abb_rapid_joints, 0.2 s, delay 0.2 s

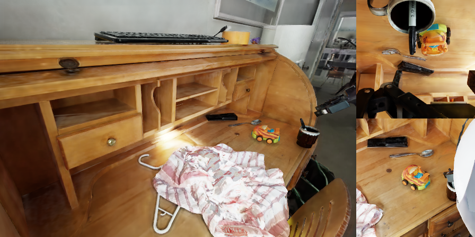R joints -89 7 32 -137 78 145 -122, 376 -422 176, 71 -1 -70, 5 100 4, 89. Camera 461 467 439, 52 -74 -43, -81 -59 4
MoveAbsJ [-88.8,7.4,31.8,-136.9,77.9,145.5,-121.5], vmax, fine, tool0;
g_MoveTo 88.6;

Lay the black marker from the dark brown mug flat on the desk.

MoveAbsJ [-93.4,9.2,33.7,-137.4,83.3,148.5,-128.7], vmax, fine, tool0;
